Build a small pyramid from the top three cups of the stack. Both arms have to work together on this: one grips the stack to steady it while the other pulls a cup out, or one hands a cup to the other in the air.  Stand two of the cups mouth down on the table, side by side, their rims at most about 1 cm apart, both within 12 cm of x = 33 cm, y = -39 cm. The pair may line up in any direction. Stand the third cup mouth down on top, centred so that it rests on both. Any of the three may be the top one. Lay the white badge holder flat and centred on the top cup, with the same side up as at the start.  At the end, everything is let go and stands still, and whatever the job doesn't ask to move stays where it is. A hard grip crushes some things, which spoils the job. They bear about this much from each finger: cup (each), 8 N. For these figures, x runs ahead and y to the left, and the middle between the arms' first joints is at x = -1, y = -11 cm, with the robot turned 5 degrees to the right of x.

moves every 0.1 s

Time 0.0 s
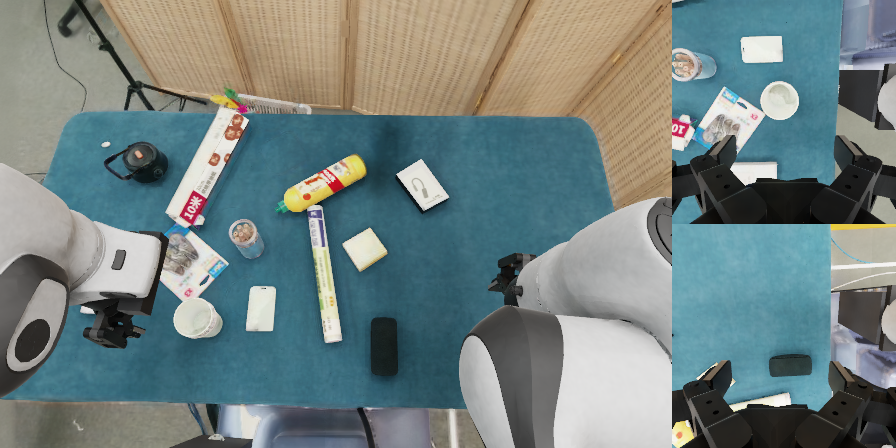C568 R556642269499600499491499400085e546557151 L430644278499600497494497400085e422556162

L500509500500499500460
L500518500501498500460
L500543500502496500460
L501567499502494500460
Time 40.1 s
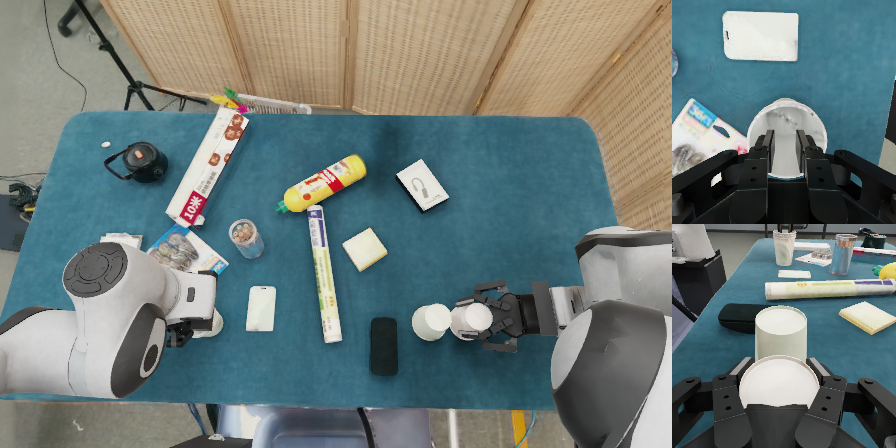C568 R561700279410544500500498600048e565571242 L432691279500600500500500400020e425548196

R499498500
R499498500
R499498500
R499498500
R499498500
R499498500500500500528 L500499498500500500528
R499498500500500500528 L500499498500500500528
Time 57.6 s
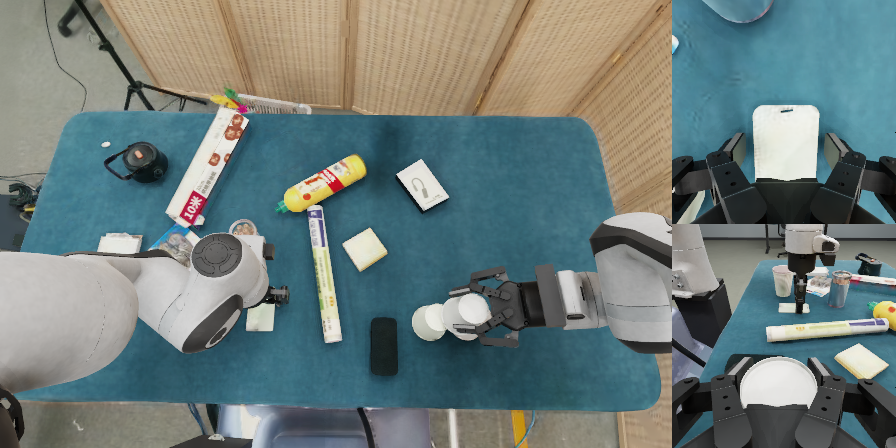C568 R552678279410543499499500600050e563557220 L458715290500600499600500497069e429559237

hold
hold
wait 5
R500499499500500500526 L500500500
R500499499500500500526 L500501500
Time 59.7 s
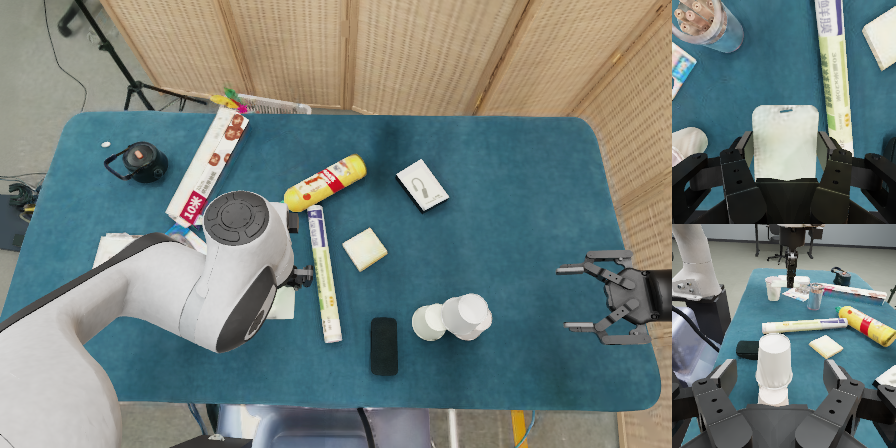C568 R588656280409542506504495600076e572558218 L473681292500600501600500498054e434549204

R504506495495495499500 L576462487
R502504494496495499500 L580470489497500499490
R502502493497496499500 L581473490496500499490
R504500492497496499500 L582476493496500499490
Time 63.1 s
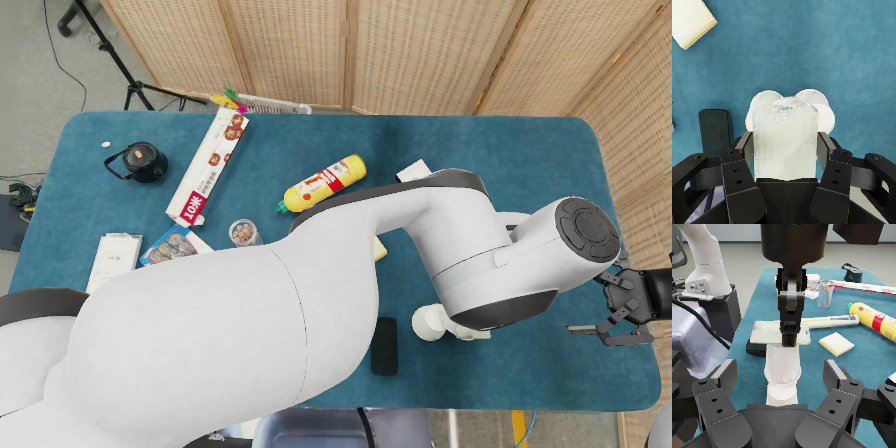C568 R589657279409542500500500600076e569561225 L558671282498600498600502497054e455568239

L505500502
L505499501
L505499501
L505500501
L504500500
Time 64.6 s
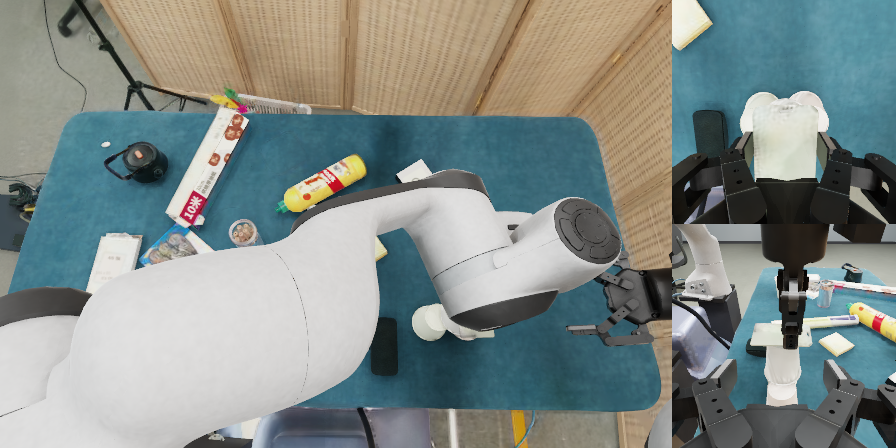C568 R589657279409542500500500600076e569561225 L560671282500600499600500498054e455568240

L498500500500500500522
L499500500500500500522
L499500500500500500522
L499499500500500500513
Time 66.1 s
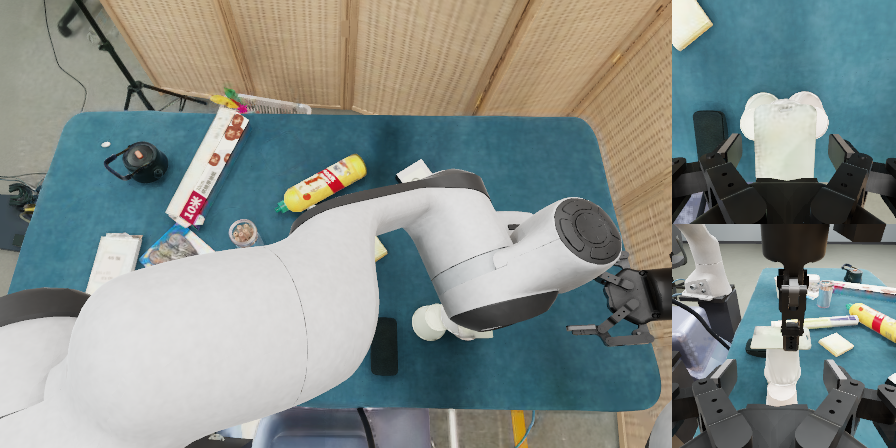C568 R589657279409542500500500600076e569561225 L560671282500600500600500498075e455567239

L483435498
L463425495
L446425492
L445443491
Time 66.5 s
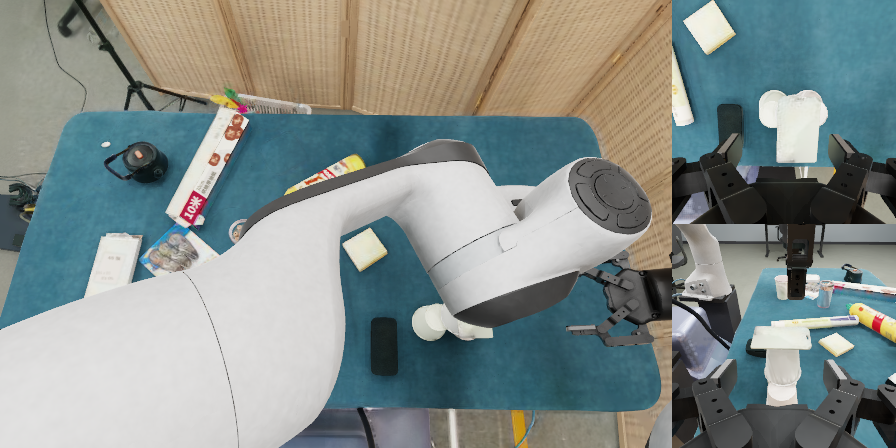C568 R589657279409542500500500600076e569561225 L555653283501600500600499500075e450560231

L449462490500503501500
L466482488499503502500
L481494488498503501500
L492500488497503501500
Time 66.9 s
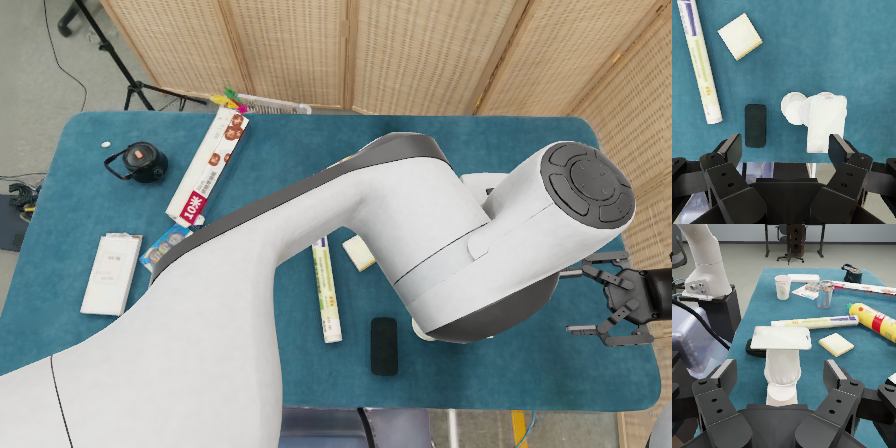C568 R589657279409542500500500600076e569561225 L542644283500600503600500500075e443554219

L497501490496503500500
L499500492496503499500
L500498493496503499500
L499498495497502499500
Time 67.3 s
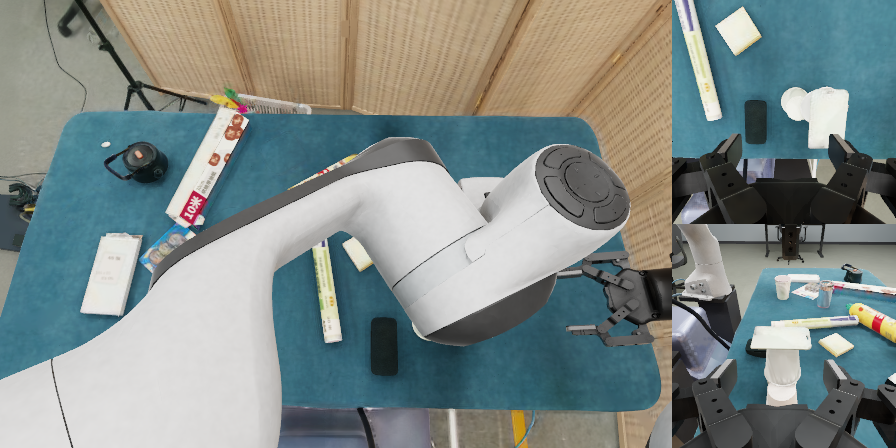C568 R589657279409542500500500600076e569561225 L542644281500600501600500498075e443553219

L498498497
L498498498
L498498499
L499498499
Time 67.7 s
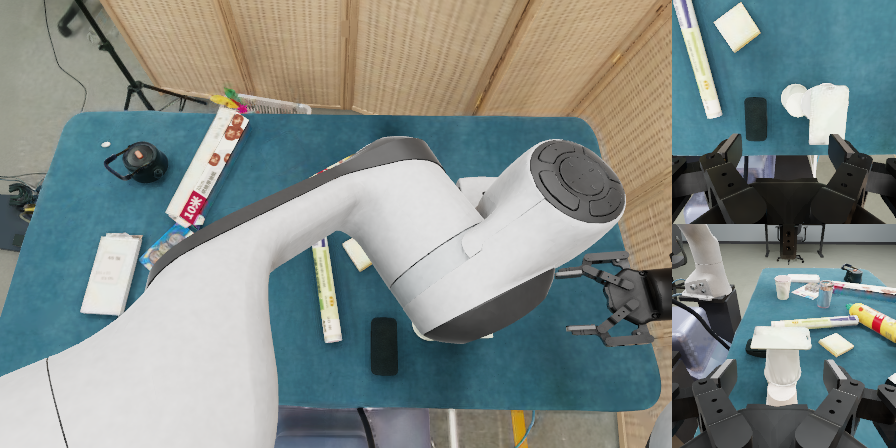C568 R589657279409542500500500600076e569561225 L542644281500600499600500498075e443553219

L499498499
hold
hold
hold
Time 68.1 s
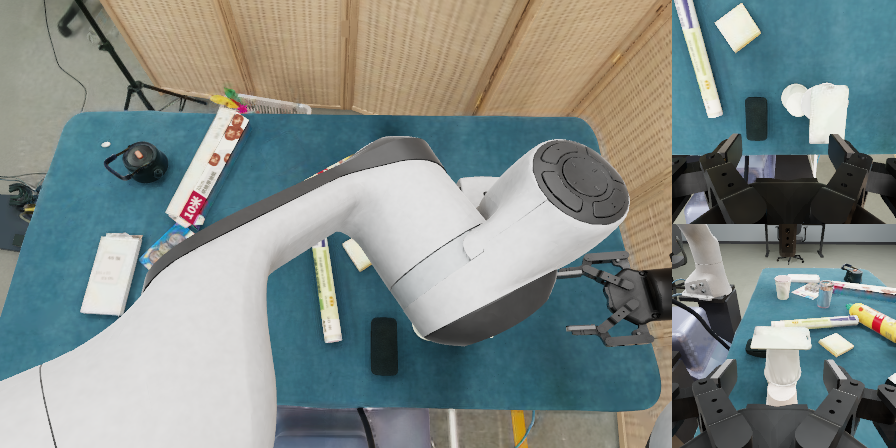C568 R589657279409542500500500600076e569561225 L542643281500600499600500498075e443553218

hold
hold
hold
hold
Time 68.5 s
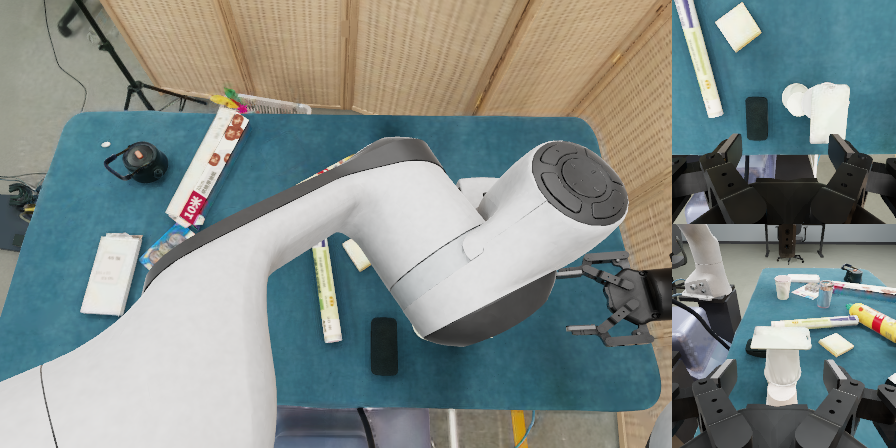C568 R589657279409542500500500600076e569561225 L542644281500600499600500498075e443553218

hold
hold
hold
hold
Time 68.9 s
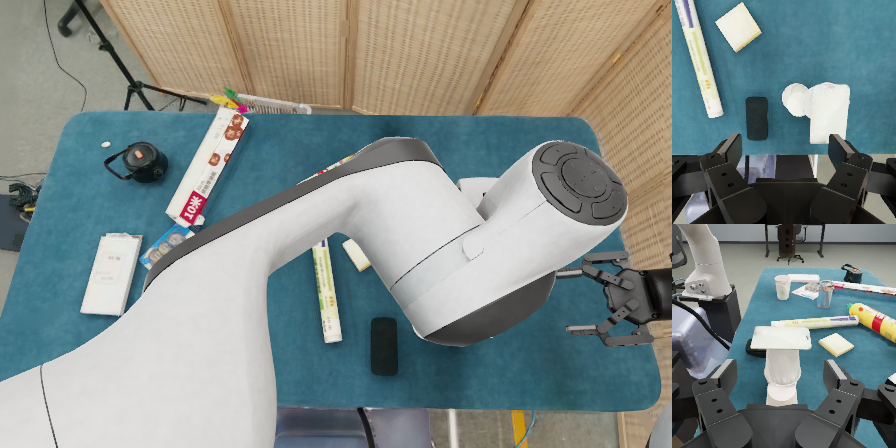C568 R589657279409542500500500600076e569561225 L542644281500600499600500498075e443553218

hold
hold
hold
hold
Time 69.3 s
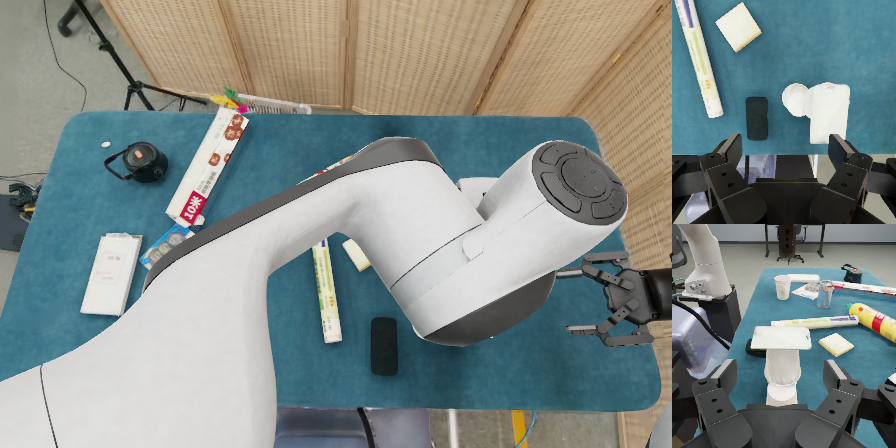C568 R589657279409542500500500600076e569561225 L542644281500600499600500498075e443553218

done
